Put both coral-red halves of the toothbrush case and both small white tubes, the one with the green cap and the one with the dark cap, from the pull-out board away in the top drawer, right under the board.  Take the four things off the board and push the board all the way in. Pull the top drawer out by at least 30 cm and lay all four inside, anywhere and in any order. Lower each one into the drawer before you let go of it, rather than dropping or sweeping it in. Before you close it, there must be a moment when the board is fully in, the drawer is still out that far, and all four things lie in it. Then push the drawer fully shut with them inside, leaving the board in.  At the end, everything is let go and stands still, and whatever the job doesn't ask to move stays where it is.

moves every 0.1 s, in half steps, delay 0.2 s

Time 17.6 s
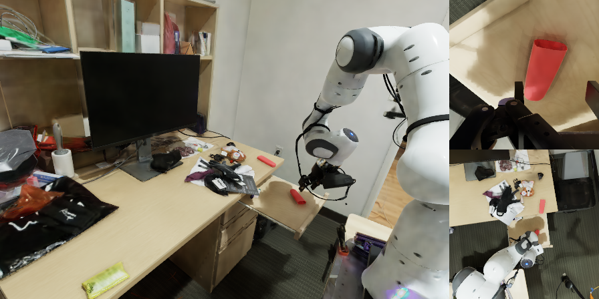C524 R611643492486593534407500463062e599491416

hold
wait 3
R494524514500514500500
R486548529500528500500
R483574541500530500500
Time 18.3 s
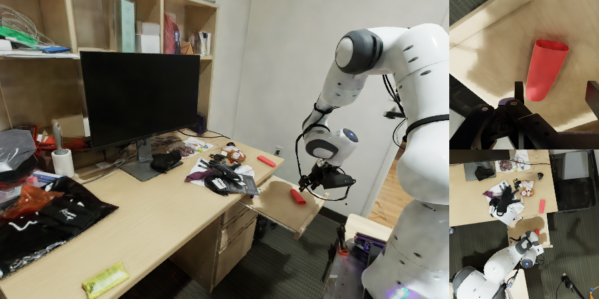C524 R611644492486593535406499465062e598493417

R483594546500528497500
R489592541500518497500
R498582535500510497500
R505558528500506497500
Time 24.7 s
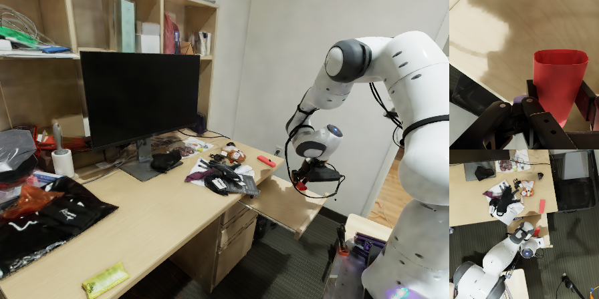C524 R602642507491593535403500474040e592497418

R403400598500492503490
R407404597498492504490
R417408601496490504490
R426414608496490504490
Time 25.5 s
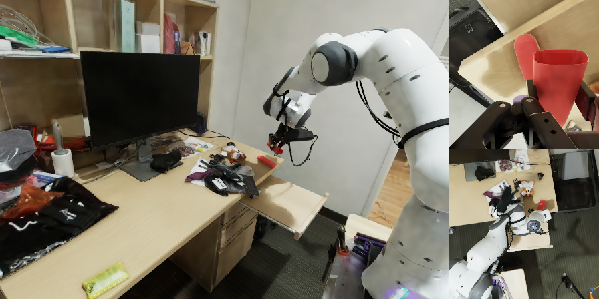C524 R577613538486592536408500462040e583498414

R573594618496492498490
R567638597
R539658568
R514656547
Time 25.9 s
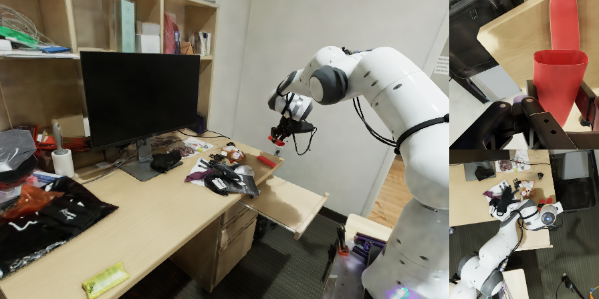C524 R584615555485593534410501457040e588512423

R499618534
R495578530503500506490
R498540527503502506490
R501516524503502506490
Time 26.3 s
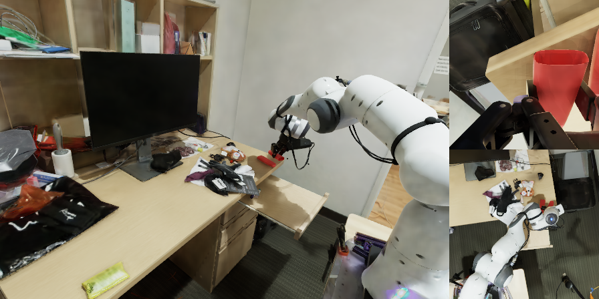C524 R587640559486594532411502455040e594533429

R504502521503504506490
R507498516501504507490
R508498512500504506490
R508498509500504506490
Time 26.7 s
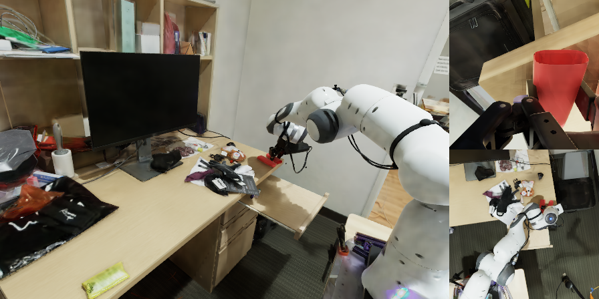C524 R586642561485593533411502454040e595539430

R510498507498504504490
R508498506498504504490
R508498506498504504516
R506500503498502504516
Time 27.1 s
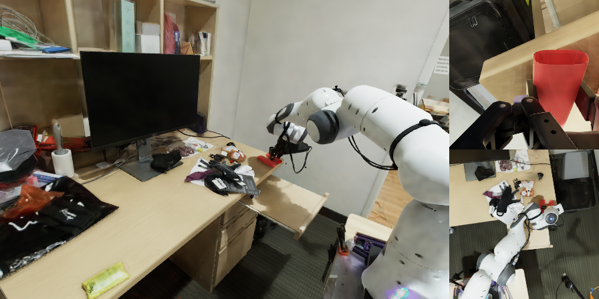C524 R586642562485593534411502455040e596540430

R501502499497500503516
R497502497499500501511
R494502497
R494502497
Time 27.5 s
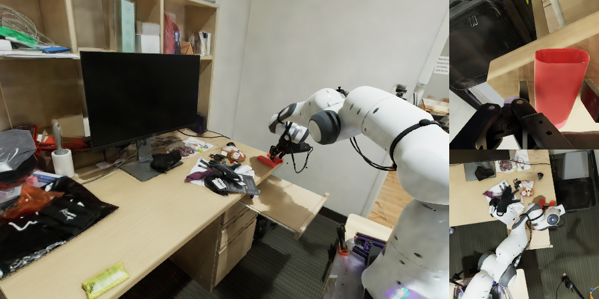C524 R588642563483593534410500456055e598541430

hold
hold
hold
hold
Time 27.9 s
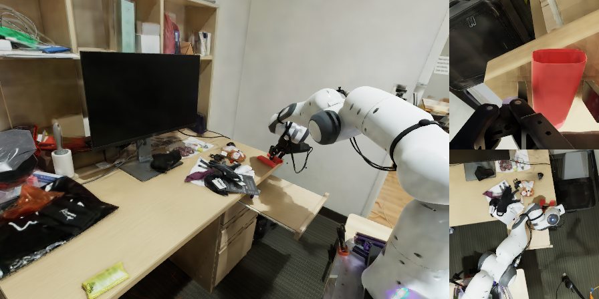C524 R587642563483593533410499456056e598540430

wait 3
R504500499
R504500499
R510464490
R515430483
R539394457
R557366432
R588402398493498498483
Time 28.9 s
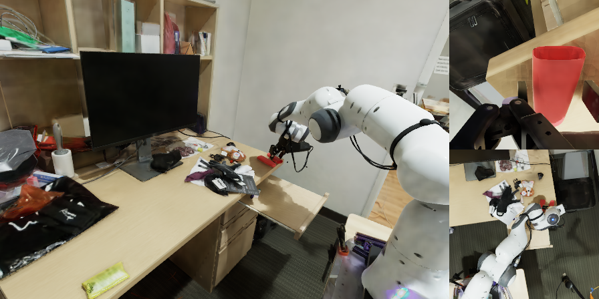C524 R588639563484593534410500456056e597537430

R608446367486496497483
R614512353482494495475
R614558353482494495485
R611584364486494497480
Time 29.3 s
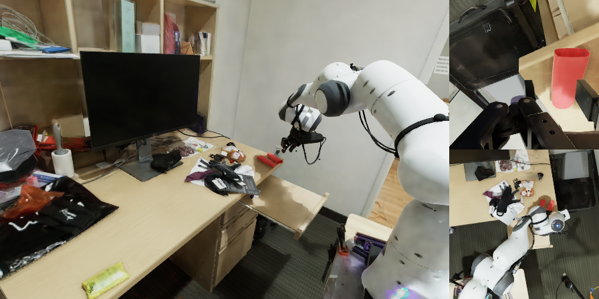C524 R604627552487595529410501456039e598517428

R607592377489496497485
R599592387490494498479
R595588396493494498484
R586584410494494500481
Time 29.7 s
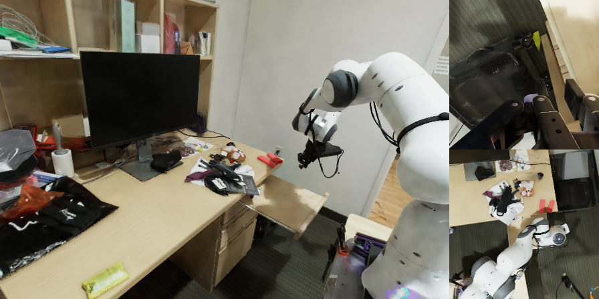C524 R621640535490597520411500455021e602513427

R583584422496496498487
R560572444500496500494
R539558463
R517538483507496502500
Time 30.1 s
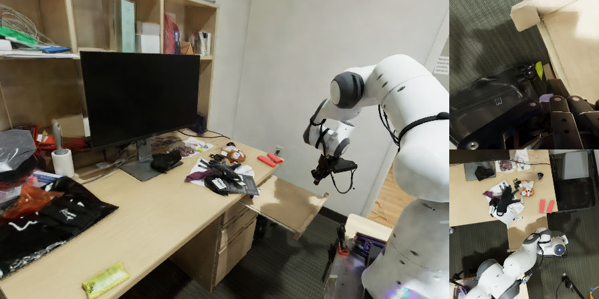C524 R636653520492599513411499454000e607514429

R503524494507498502500
R494510503507498502500
R493504507508498503500
R503500500508498503500
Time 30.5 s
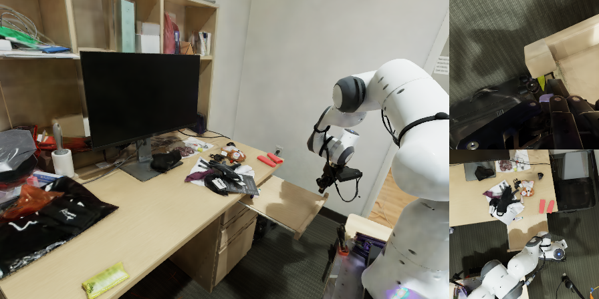C524 R641660516493599512411499454000e611517430

R514500492508498503500
R523500486507498502500
R525500482
R520498484504500502500
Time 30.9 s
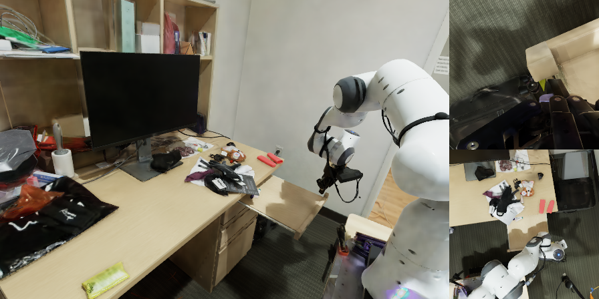C524 R642660515493599512412500453000e611517430

R527500480
R533500474503500497500
R540500470
R546502464
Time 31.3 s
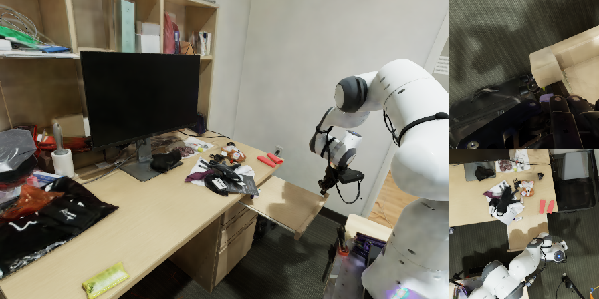C524 R643661515492599513412499453000e612517430

R550500463
R552500462
R549500462
R548500463
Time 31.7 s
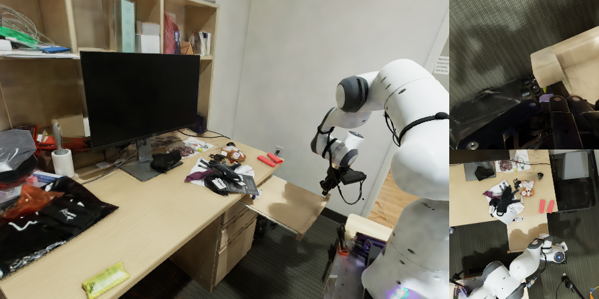C524 R646661513493599512412500453000e613517430

R545498463503500497500
R545498463
R549498459
R549498459
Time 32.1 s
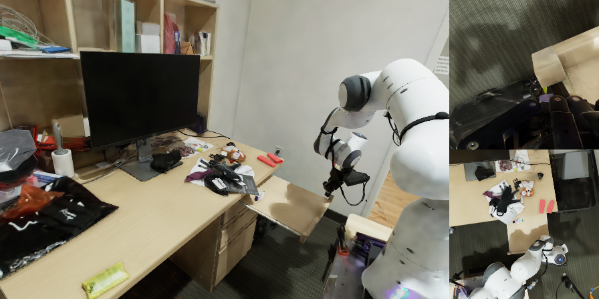C524 R648661512492599513412499453000e615516430

R549498459
R549498459
R549498459
R549498459500502494500
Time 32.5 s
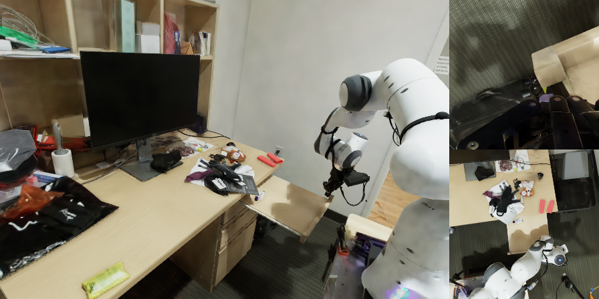C524 R648661512492599513412499453000e615516430

R549498459500502494500
R549498459500502494500
R549498459500502494500
R532500473502500496500
R514500489503500497500
R499488501503500500500
R483474514
R450454509506492503514
R421436504507484504506
R379438485508472509514
R351446465510460510505
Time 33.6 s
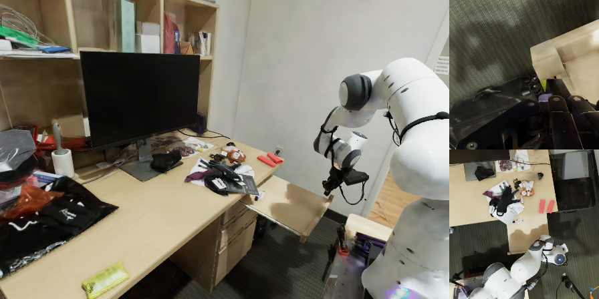C524 R646660513491599514412499452007e615515429

R337456450511454512519
R336462443514452512510
R339464441514452512519
R343464442514454512510
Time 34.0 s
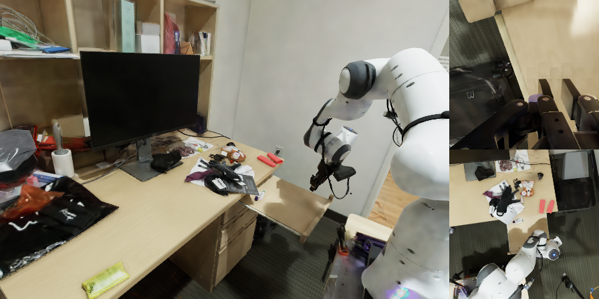C524 R622654511483597515424496435026e611507426

R347462446514454512520
R349462448515454513511
R350462449515454513520
R351462451515454513511
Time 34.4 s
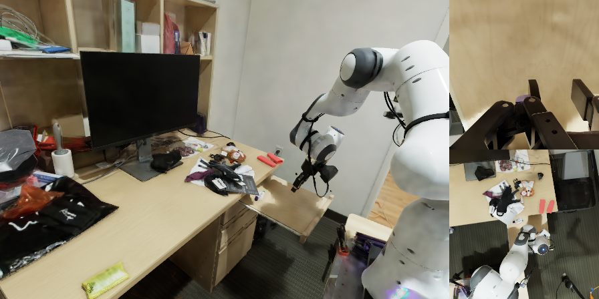C524 R597652504473595514442495419046e608502424

R357462454514454512519
R360464457514456512510
R386468464514464509513
R410472469513470507505
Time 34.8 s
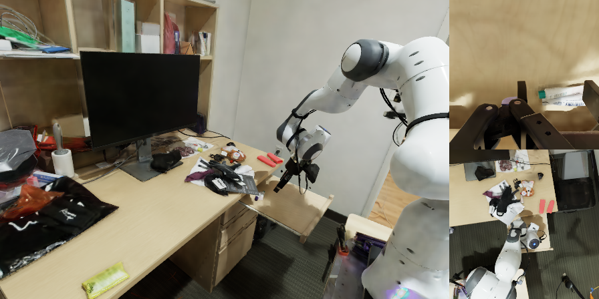C524 R576650498465593511459495409061e607500423

R451476480510482505500
R479480487507490502500
R497482494507494499500
R502482496506496500500
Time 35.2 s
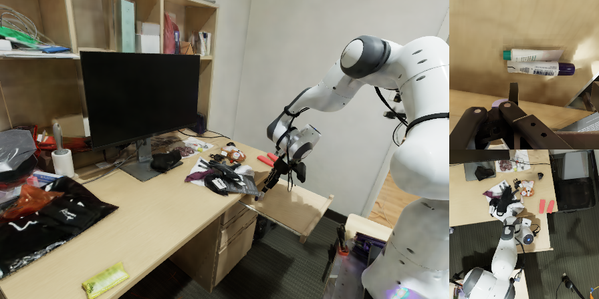C524 R562648494459591508473497404070e605499422

R502482496506498500500
R502482496506498500500
R500484494
R500486494
